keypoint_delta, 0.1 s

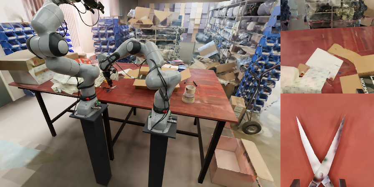R -327 658 1382, 15 99 7, 53 -2 -85, 50. L -340 -23 1326, 26 61 75, 95 0 -33, 89. Camera 703, 0 48 88, 100 0 0

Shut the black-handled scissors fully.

R505511505492500505499501499 L500500500500500500500500500
